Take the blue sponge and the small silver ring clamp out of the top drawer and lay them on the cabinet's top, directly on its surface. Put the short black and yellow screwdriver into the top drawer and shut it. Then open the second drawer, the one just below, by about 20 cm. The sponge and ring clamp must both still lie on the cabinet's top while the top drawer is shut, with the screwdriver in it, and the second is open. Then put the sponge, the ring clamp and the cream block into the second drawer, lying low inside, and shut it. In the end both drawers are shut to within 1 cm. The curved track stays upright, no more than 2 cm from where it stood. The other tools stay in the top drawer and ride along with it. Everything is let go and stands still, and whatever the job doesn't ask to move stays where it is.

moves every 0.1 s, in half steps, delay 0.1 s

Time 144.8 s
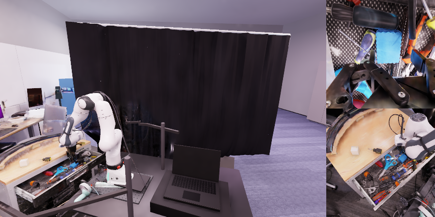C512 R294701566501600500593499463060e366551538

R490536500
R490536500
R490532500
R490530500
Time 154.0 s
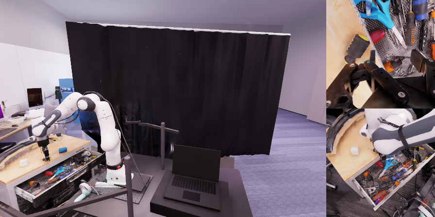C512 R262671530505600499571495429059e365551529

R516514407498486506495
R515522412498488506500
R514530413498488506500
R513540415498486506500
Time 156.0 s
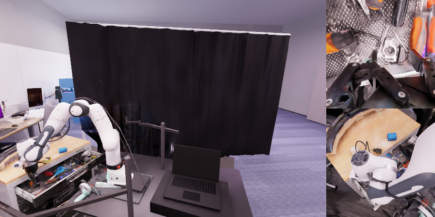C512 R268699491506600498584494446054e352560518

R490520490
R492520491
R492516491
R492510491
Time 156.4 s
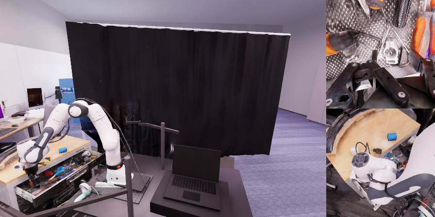C512 R268702491507600498584494446054e350561518

R492504491
R490502490
R492500491
R494502492
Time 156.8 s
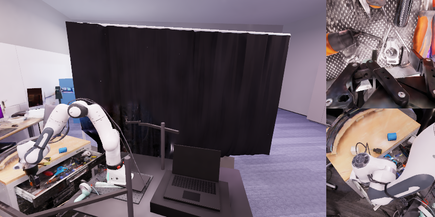C512 R267702490505600498584494446054e350561518

R498502496
hold
R502502504
R502500504
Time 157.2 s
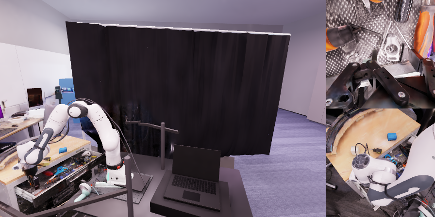C512 R267703489504600497584495446054e349561518

R502500504
hold
hold
hold
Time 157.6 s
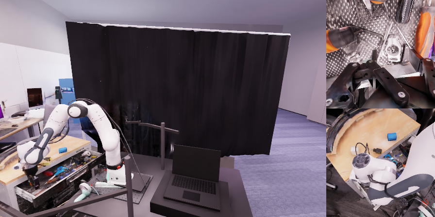C512 R267703490504600497584495446054e349561518

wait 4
R499504494500492500500
R496510489500484500500
R494524488500484500500
R495536491500488500500
R494532495500492500500
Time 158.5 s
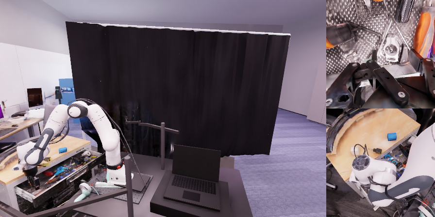C512 R267705488504600498587495451054e348562518

R491534498
R491532498
R490526497
R488524498
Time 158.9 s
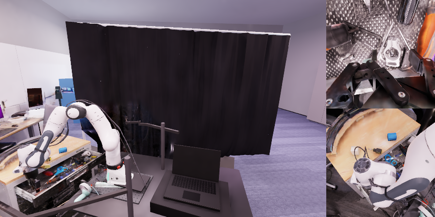C512 R268709488504600498587495452054e346564518

R488524498
R487524497
R487518497
R486514499
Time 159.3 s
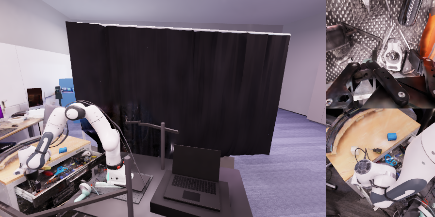C512 R268711488504600498587495452054e345565517

R486512499
R486512499
R486512499
R486512499500498500479
R488512498501498498479
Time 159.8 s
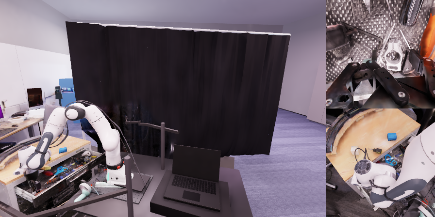C512 R268711488504600498588495452051e345565517

R487512500500500500482
R487516503500500500492
R486520504
R489518504
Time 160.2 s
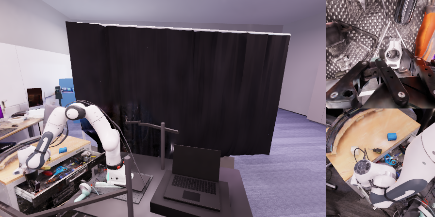C512 R268710488504600497588495452033e345565517

R489518504
R489518504
R489518504
R489518504
R489518504
R489514504
R489510504
R489510504
R489510504
R489510504501500498467
R489510504501500498467
R491510505501500498471
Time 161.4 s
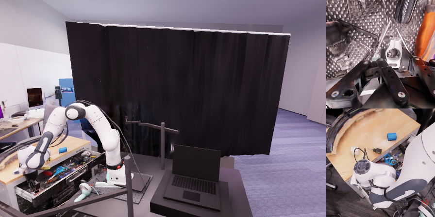C512 R267710487504600497588495452026e345565517

R493512505501500498474
R496512505501500498474
R498512506501500498474
R498512506
R498512506
R498512506
R498512506
R498512506
R498510506
R498510506
R498512506
R499512504
R499512504
R499512504
R499510504
R499476504501504498490
R498442506501508498490
R495402506501516498490
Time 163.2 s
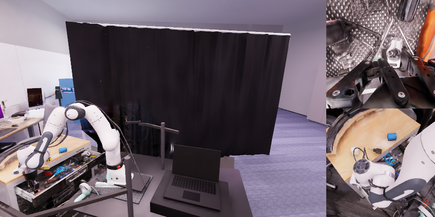C512 R266710488503600497588496452026e346564518

R498364506503520497490
R488344511503530497490
R479340516501536498490
R470362522501538498490
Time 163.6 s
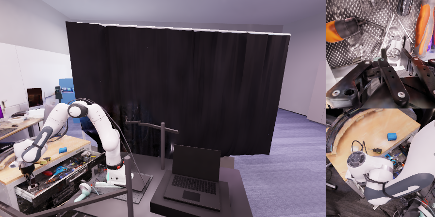C512 R261693489502600499582498443026e351560519

R464388522500538497490
R457412521498538496490
R451428519498538496490
R444442519498538496490
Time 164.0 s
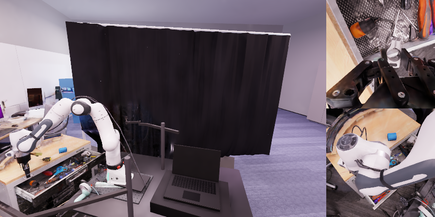C512 R253679495500600500571500429026e354557520

R436452518498538496490
R428468519498538496490
R422480519498538496490
R421486518497536495490
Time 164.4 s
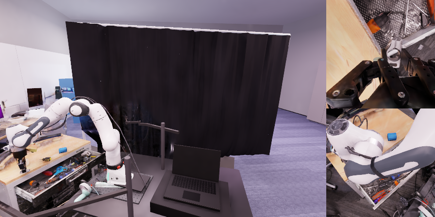C512 R242674500498600501557502418026e350560521

R422490517497536495490
R426490512497532495490
R431488508495530496490
R453486498495522496490
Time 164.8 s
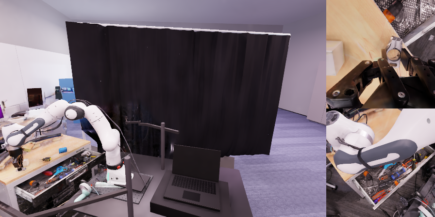C512 R230674505498600502544503410026e343566521

R464494494495518496490
R472500493495516496490
R482498490495514496490
R492504488495510493490
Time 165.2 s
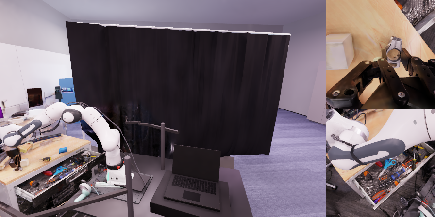C512 R225676507498600503538503408026e339571521

R499504486495508493490
R503504484494506495490
R505500484494506495490
R505500484495504496490
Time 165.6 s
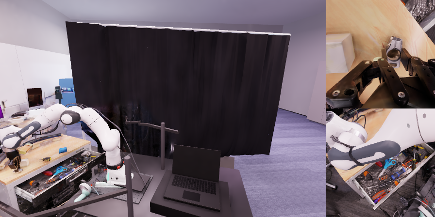C512 R224680507499600503537503407026e337573520

R503498484494504498490
R503502484494504498490
R503506484494504498490
R503506484494504498490
R503506484494504498490
R503506484494504498490
R503506484494504498490
R503506484494504498516
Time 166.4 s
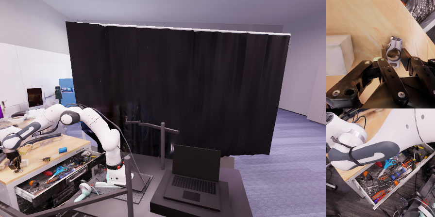C512 R224680507499600502537503407026e336573520

R504506485494504498516
R504506485496504499516
R501502486496502499508
R499492489
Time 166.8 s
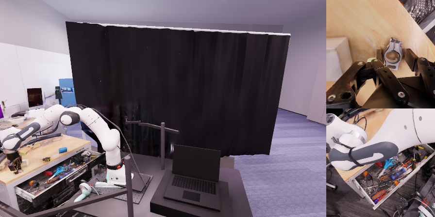C512 R225682506500600501536501407042e336574520

R500486490
R501488493
R503490497
R503492500
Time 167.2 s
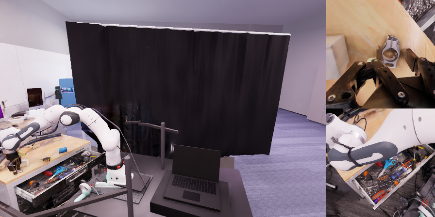C512 R224681505500600500535500406042e336574520

R504494501
R506494502
R506496502
R506496502
R506498502
R507498504
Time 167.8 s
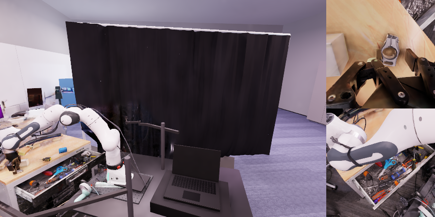C512 R224681504499600500535500406042e336574520

R507500504
R507500504
R506500502
R506500502
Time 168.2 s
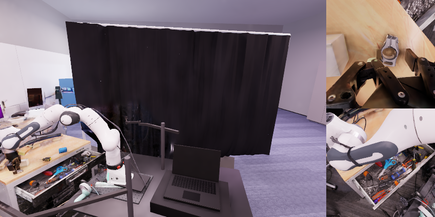C512 R224681505500600500535500406042e336574520

R503500503
hold
R502466501500502500500
R502432501500504500500
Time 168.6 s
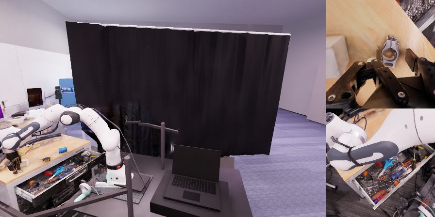C512 R225680505500600500535500406042e337573520

R513420519500508500500
R522422536500512500500
R535448555500514500504
R547476566500516500500
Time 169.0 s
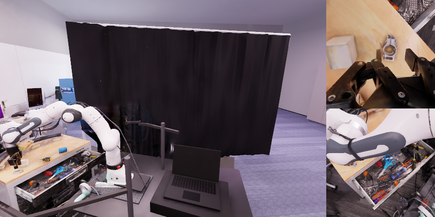C512 R227669509500600501532501405043e341568522

R553494571500518500505
R553502574499518502500
R550502572497518503500
R548500570496516505500
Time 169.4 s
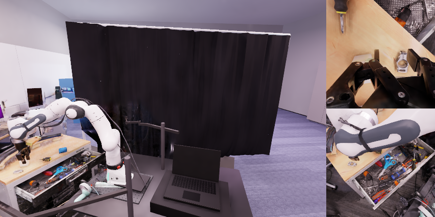C512 R235668521503600502525501403048e347562525

R547498569498516506500
R545496568498516506500
R544496567498516506505
R541496564498516506505
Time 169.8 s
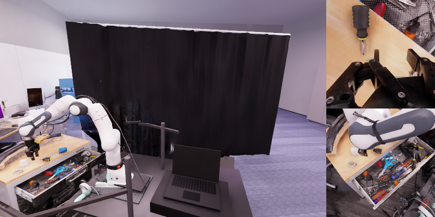C512 R243667532503600501517500401049e353558528

R536496557499514507500
R531498554499512507500
R518498532499508507500
R513500529499508507500
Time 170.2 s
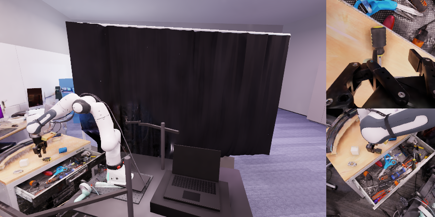C512 R250667541503600501511500401053e358555530

R510500526499508507500
R504500524499506507500
R501508521501506506500
R496514515501504506500
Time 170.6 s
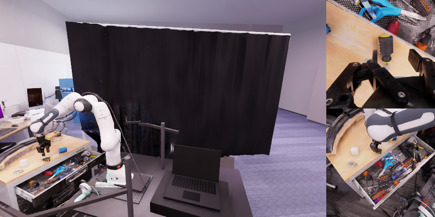C512 R253667545503600500508500400053e360553531

R493518512501504506500
R490516510501504506500
R487516507499502507500
R483518505499502507500
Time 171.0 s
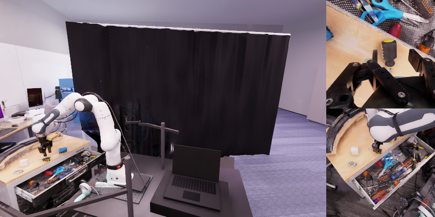C512 R255669546503600500507500400053e360553531

R482520503501502506500
R480522502
R479518504501502506500
R477514502501502506500
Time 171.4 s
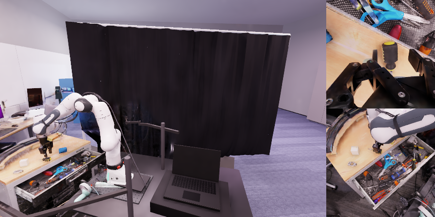C512 R255670546503600500507500400053e360553531

R475512503501500506500
R475510503501500506500
R475510503501500506500
R475510503501500506500
R479510501
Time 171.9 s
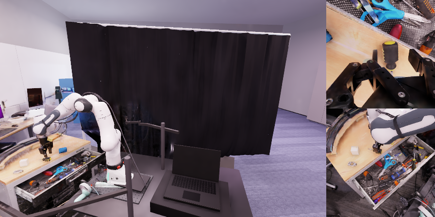C512 R254671546501600500507500400053e360553532

R484508500
R487504500
R490500500
R493496499
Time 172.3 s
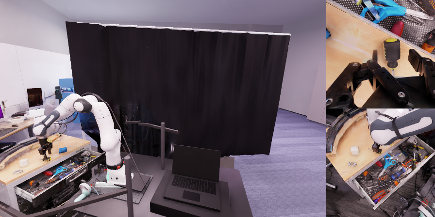C512 R253672546500600500507500400053e359554532

R497496500
hold
hold
R503500500
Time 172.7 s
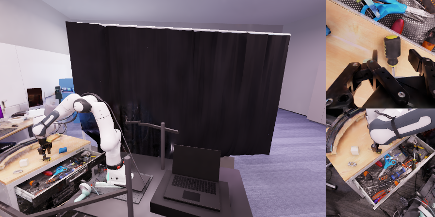C512 R252672546500600500507500400053e358554532

R504500498
R504500498
R504500498
R504500501
R504500501
R504500501
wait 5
R500504497500494500500
R499510492500486500500
R499524492500486500500
R498532493500488500500
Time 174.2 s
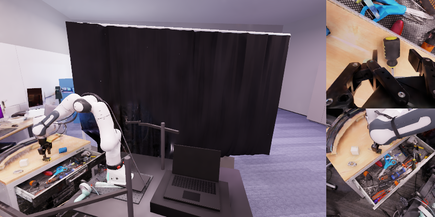C512 R252673545501600500509500400053e358554532

R497530497502490501500
R494530501500492503500
R492526501501494506500
R492526501501494506500
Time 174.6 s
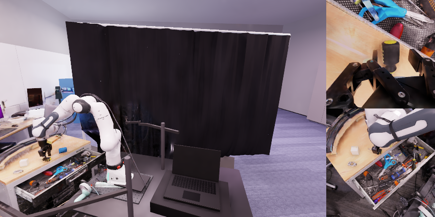C512 R253677545502600500511500401053e356555532

R493520499501494506500
R494520501501496506500
R494522501501496506500
R494524501501496506500
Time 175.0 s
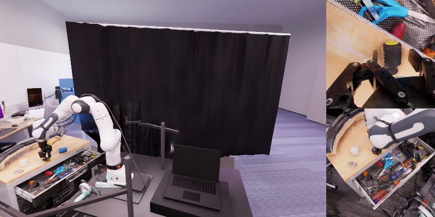C512 R253679545502600501511500401053e355556532

R496520499499496504500
R496514499499496504500
R494508498499496504500
R493504499499496507500
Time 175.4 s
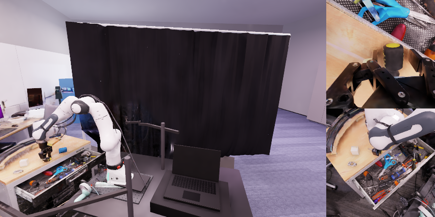C512 R253681545503600501511500401053e354557532

R493504499499496507500
R496504499499496504460
R501504498499496502460
R501502498499498502460
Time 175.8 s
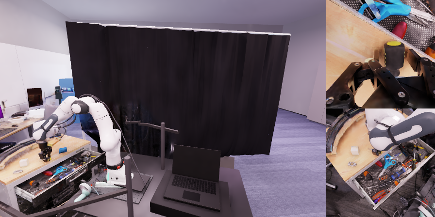C512 R252681545501600501513500401039e354557532

R500500500499500502461
R500500500500500500469
R501500498500500500469
R501500498500500500469
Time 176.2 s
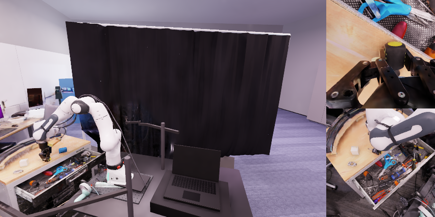C512 R252681545500600500513500401031e355556532

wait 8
R504470495500498500490
R506440489500496500490
R515438466500486500490
R528446443501476498490
R539462426503470497490
R546478419504466495490
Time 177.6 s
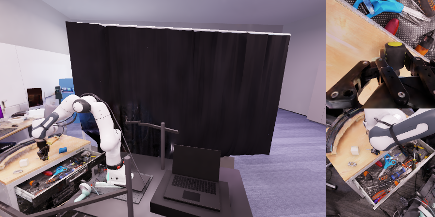C512 R252675537498600498522499402031e358554531

R547486420504464495490
R545488423505462497490
R542492429507462498490
R538494431507460501490
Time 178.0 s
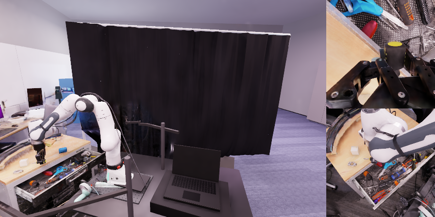C512 R258675523500600497539497408031e362552528

R535508435507460501490
R531520437506458502490
R526538446506460502490
R522552454506460502490
